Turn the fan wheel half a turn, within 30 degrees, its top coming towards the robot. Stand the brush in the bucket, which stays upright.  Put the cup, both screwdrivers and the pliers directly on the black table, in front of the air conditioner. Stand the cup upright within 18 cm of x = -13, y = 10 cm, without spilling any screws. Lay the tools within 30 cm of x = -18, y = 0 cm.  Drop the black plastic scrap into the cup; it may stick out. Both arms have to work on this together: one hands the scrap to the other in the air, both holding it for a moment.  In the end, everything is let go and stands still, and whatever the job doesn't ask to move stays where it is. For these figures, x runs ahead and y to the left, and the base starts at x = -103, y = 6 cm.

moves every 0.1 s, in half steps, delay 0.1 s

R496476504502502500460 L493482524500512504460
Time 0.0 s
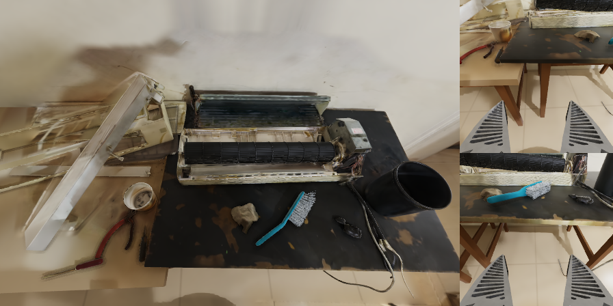C560 R575693202497565576600499505119e569636057 L463697200496565576600504501119e453635055 E500530

R494452508506506500460 L487464548500524508460
R488422514510508500460 L470442573500532512460
R484406516510510500460 L464432585500538516466
R480392517512512500460 L458436579502532514476
R477382523514512500460 L460442567504524512495
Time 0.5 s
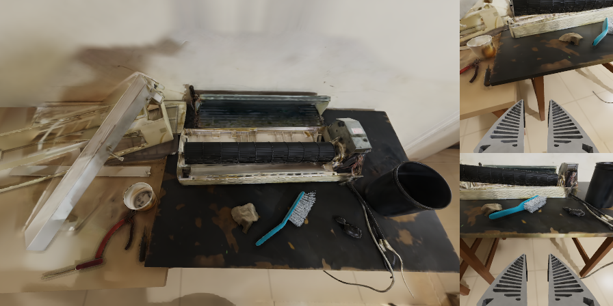C560 R573678205502561580600499498034e564634057 L461688213511566574596511476044e440625068 E500530

R477390521512510500473 L477464537502512506500
R481398520512510500494 L486482518
R486418516510508500500 L498496504
R488436512506506500500e492492514
R496464506e504498510 L504498500
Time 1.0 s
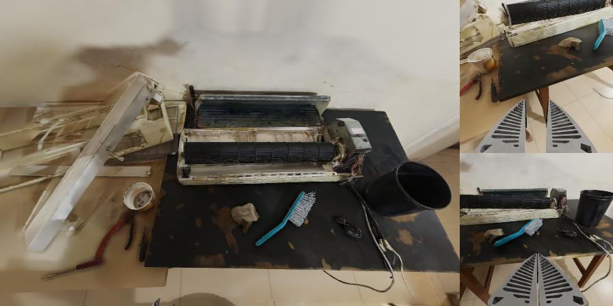C560 R569655209510553584599500489000e556631060 L456682220514566574594515469041e433618076 E500530

R496484504 L504498500
R498496502
R496496502
R496496500
R496498500
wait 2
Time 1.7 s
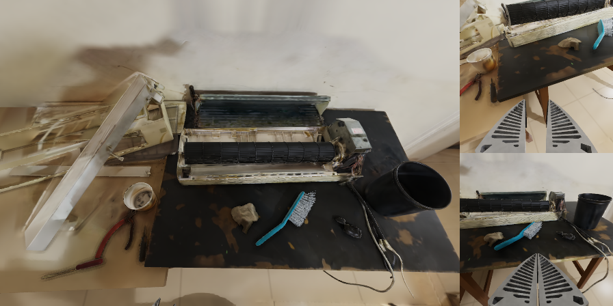C560 R569652210510552585599499488000e556630062 L457682220514566574594515468041e433618076 E500530

B505499502
B510499503
B515499504
B519499504
B521498504
B522498505
B522498505
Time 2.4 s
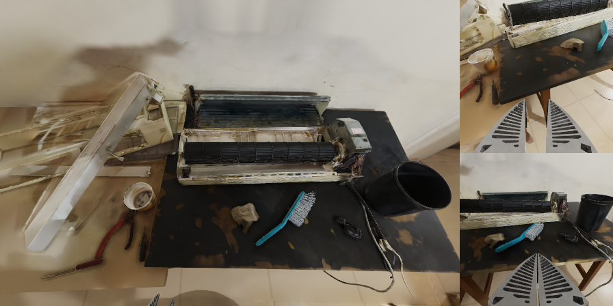C560 R568652214510552585599499489000e556630066 L455682223514566574594515469041e433618079 E500530

B522497505
B522497505
B522497505
B522497505
B522497505
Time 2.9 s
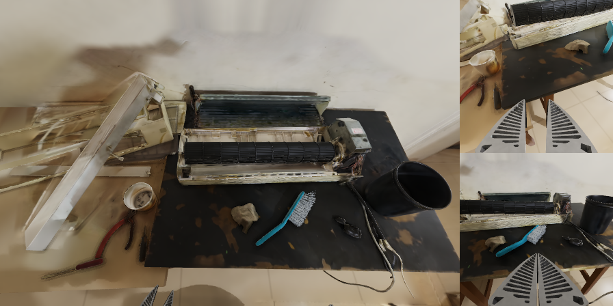C560 R566652221508552585600499490000e556630073 L454682228513566574594515470041e433618084 E500530

B522497505
B522497505
B522497505
B522497505
B522497505
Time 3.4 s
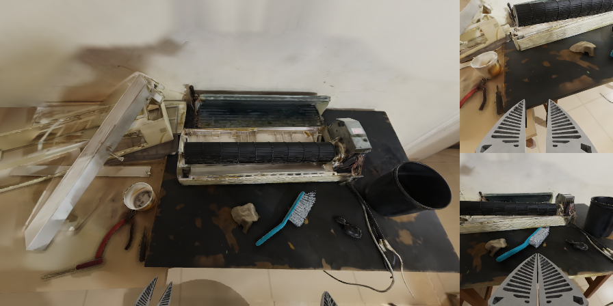C560 R564652228507552585600499492000e556630079 L452682234512566574595515471041e433618090 E500530

B522497505
B522497505
B522497505
B522497505
B522497505
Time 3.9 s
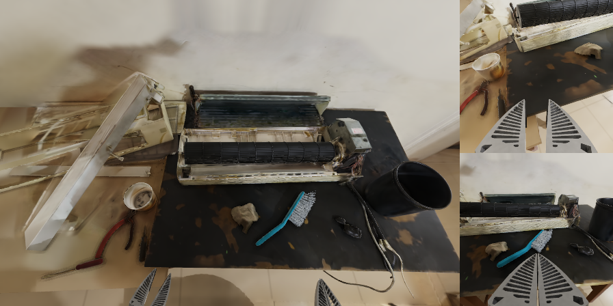C560 R562652235506552585600499493000e556630086 L450682239511566574595515473041e433618095 E500530

B522497505
B522497505
B522497505
B522497505
B522497505
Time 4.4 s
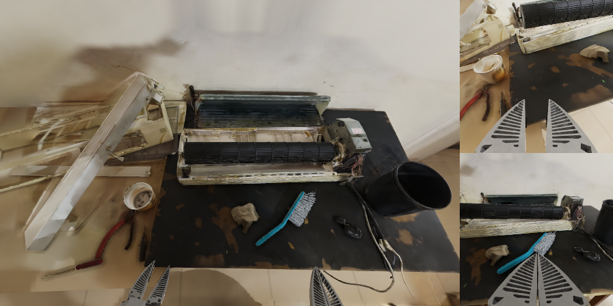C560 R561652241505552585600499494000e557630093 L448682245510566574595515474041e433618100 E500530

B522497505
B522497505
B522497505
B522497505
B522497505
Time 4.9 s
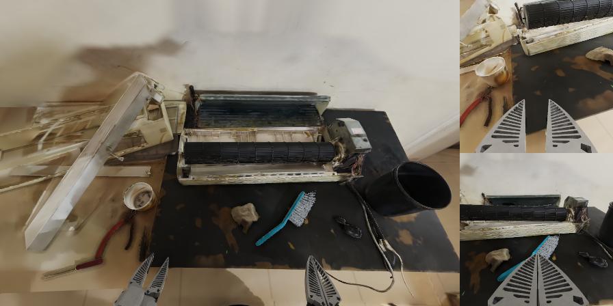C560 R559652248504552585600499495000e556630100 L446682250509566574596515475041e433618105 E500530

B522497505
B522497505
B522497505
B522497505
B522497505
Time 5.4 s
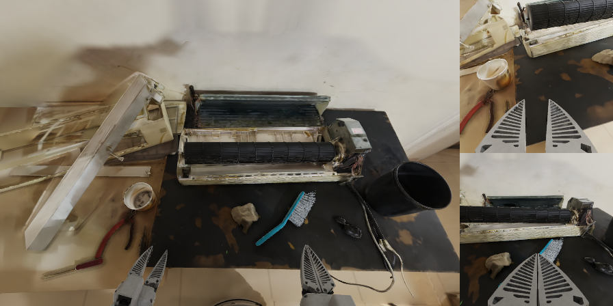C560 R557652255503552585600499497000e556630107 L444682256508566574596515476041e433618111 E500530

B522497505
B522497505
B522497505
B522497505
B522498505
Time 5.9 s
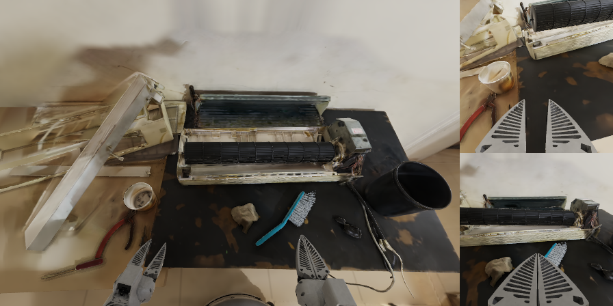C560 R555652262502552585600499498000e556630114 L442682261507566575596515477041e433618116 E500530

B522498505
B522498505
B522498505
B522498505
B522498505
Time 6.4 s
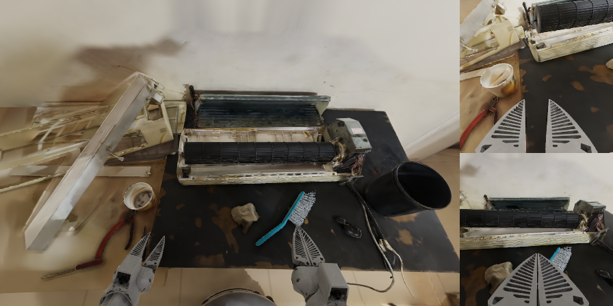C560 R553652269501552585600499499000e556630120 L441682267506566575597515479041e433618121 E500530

B522498505
B522499506
B522499505
B522499505
B522499505
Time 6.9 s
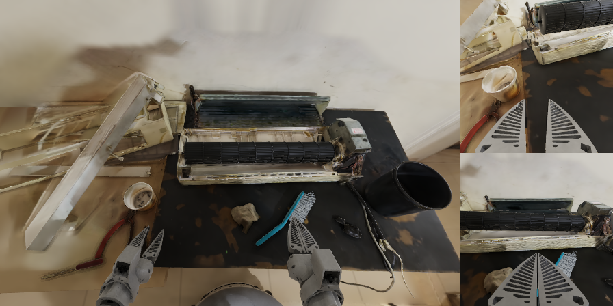C560 R551652275500552585600499500000e556630127 L439682272505566575597515480041e432618126 E500530

B522499505
B523500505
B523500505
B523500505
B523500505
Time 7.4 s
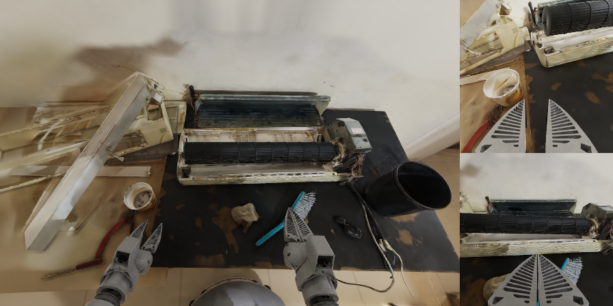C560 R549652282499552585600499502000e556630134 L436682277504566575597515481041e432618132 E500530

B522500505
B522500505
B522500505
B522500505
B522500505
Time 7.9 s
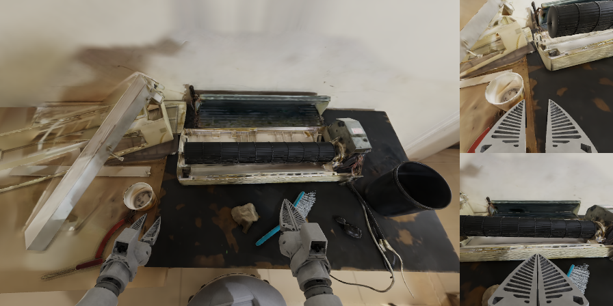C560 R546652289498552585600499503000e555630141 L434682283504566575597515482041e432618137 E500530

B522500505
B522500505
B522500505
B522500505
B523500505
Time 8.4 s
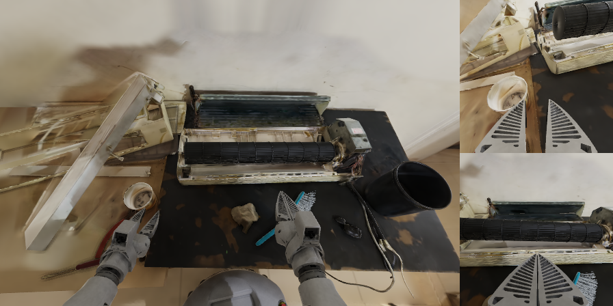C560 R544652296497552585600499504000e555630148 L432682288503566575597515483041e431618142 E500530

B523500506
B523500505
B523500505
B522500505
B522500505
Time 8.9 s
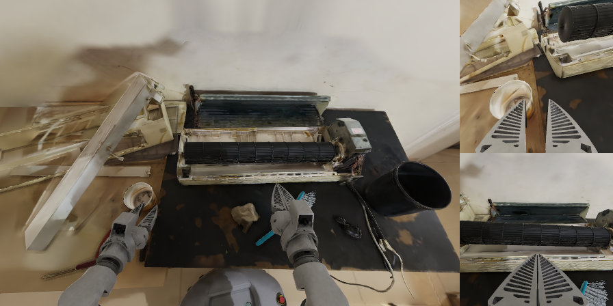C560 R541652302496552585600499505000e554630154 L429682293502566575598515485041e430618148 E500530

B522500505
B522500505
B522500505
B522500505
B523500505
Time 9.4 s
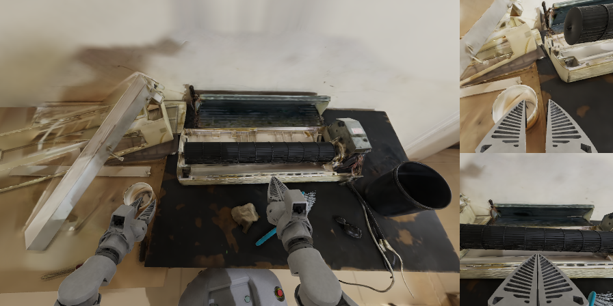C560 R539652309495552585600499507000e553630161 L427682298501566575598515486041e430618153 E500530

B523500505
B523500505
B518500504
B512500503
B508501501
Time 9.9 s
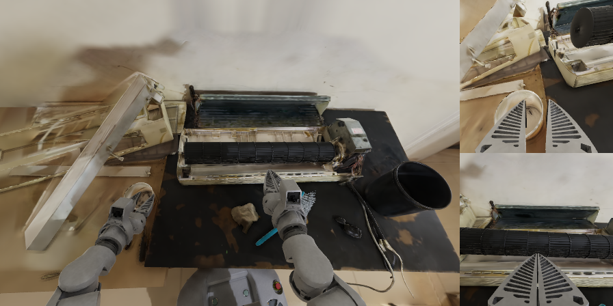C560 R536652315494552585600499508000e552630167 L424682303500566575598515487041e429618158 E500530

hold
hold
hold
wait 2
R500498529507500504500
R500498555513500507500
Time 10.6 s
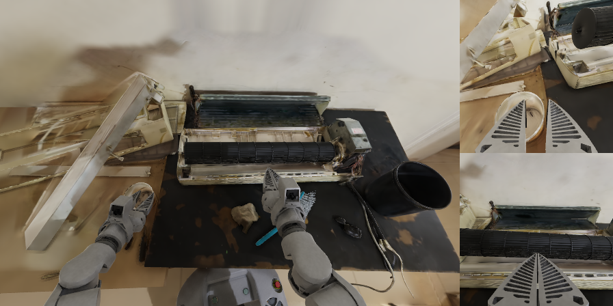C560 R536651317493551586600500508000e552630169 L424682304500566575598515487041e429618159 E500530

R504502581517498508500
R505498595521498509500
R508496602523500509500
R504496601523500509500e524488557
R501508595511498507500e517476569
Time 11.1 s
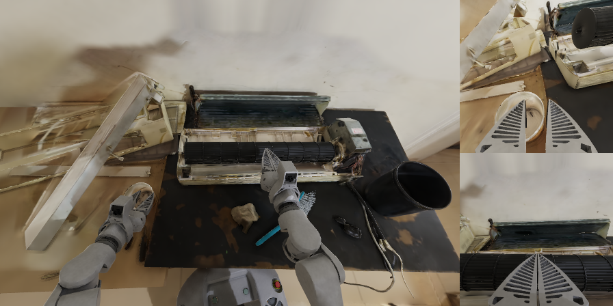C560 R535651339489536593599506510000e556629178 L424682304500566575598515487041e429618159 E500530

R503516587
R500520566496500501500
R497526542493500503500
R498522518
R500518500
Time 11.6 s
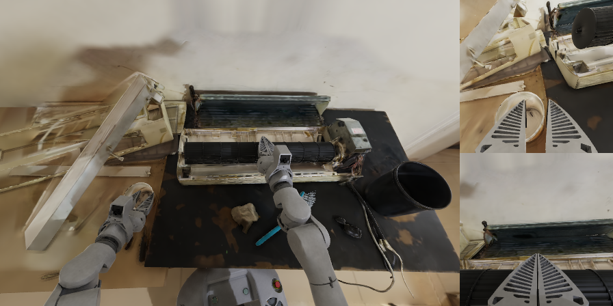C560 R535657354487536593599508510000e557622192 L424682304500566575598515487041e429618159 E500530

R502518492
R503524488
R502520492
R499514494
R499508496
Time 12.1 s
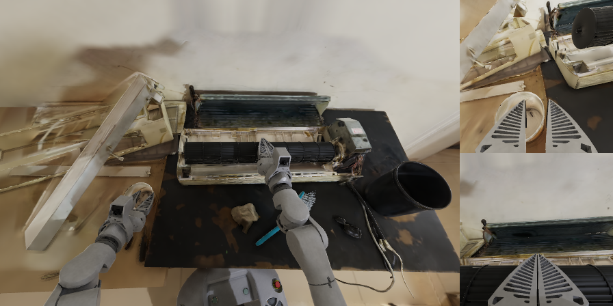C560 R535660353488535593599508510000e557623191 L424682304500566575598515487041e429618159 E500530

R500506498
R500506498
R498506498
R500506498
R500506498
R500504498
R500504498
R500504498
R500504498
R500504498
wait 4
R501500486
R504498474
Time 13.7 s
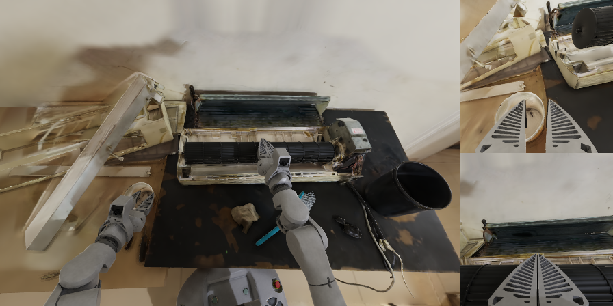C560 R535660353487535593599508510000e557623190 L424682304500566575598515487041e429618159 E500530

R503496468506500499500
R504498466515502499500
R502502464518502500500
R500504463520502501500
R500510465523502499500
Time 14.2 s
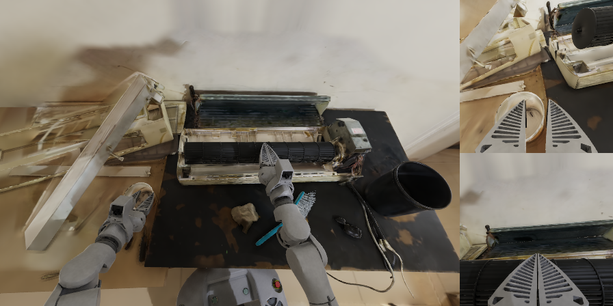C560 R536658346488525596599509510000e558629181 L424682304500566575598515487041e429618159 E500530

R500514465523502499500
R498508471515500499500
R497502475509500498500
R499486477
R499470477
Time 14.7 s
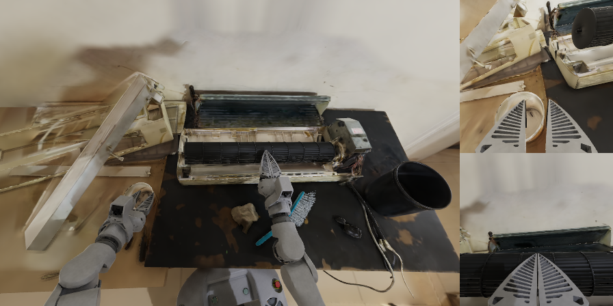C560 R537660339489512599599508510000e559631175 L424682304500566575598515487041e429618159 E500530

R496458516488498497500
R495458550472496496500
R494460579472498498500
R492474590476498499500
R492496572484498498500e494452589
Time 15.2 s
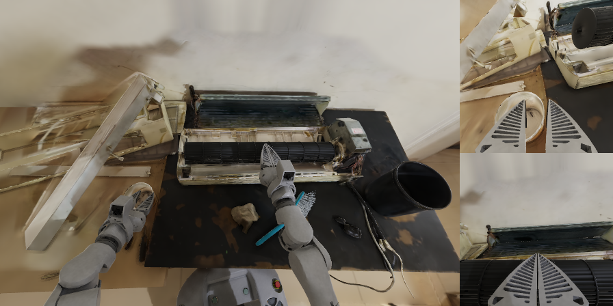C560 R536656346488530595599508510000e558629181 L424682304500566575598515487041e429618159 E500530

R492504552492498498500
R497512524
R495504505
R495504497
R494508492
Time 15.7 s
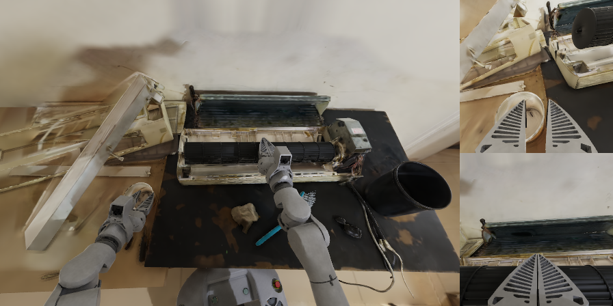C560 R536660354488536592599508510000e557622192 L424682304500566575598515487041e429618159 E500530

R493506494
R495504497
R495504497
R495506497
R495506497
R495504497
R495504497
R495504497
R495504497
R495504497
R495504497
R495504497
R495504497
R495502485
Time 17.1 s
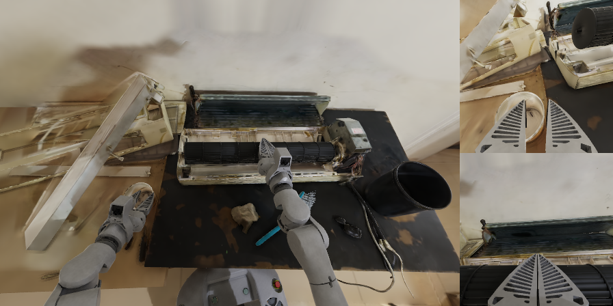C560 R536660354488535593599508510000e558623191 L424682304500566575598515487041e429618159 E500530

R496498472
R499496469506500499500
R499498467512502501500
R500500465516502502500
R500504465518502500500
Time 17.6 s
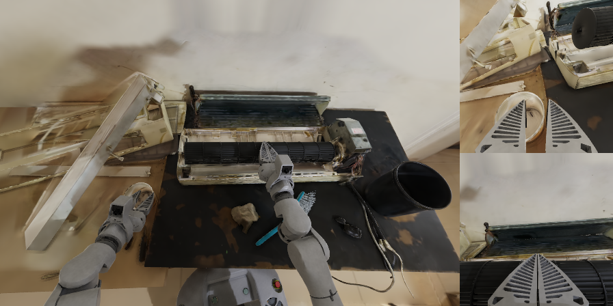C560 R536658348488529595599509510000e559627184 L424682304500566575598515487041e429618159 E500530

R500508465521502499500
R499512467521502499500
R500512471516500500500
R500510473514500501500
R501498478508500500500
